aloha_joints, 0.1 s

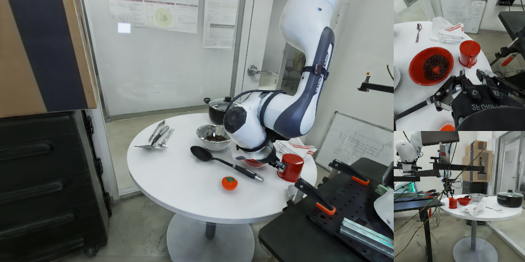R joints -18 42 32 -140 -82 113 1, 347 -20 84, -1 -72 -70, -100 1 0, 36. Camera 33 550 506, 74 -50 -45, -55 -83 3
[-0.308, 0.726, 0.557, -2.441, -1.437, 1.977, 0.010, 0.44]

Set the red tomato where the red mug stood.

[-0.335, 0.578, 0.680, -2.493, -1.311, 2.045, -0.096, 0.64]
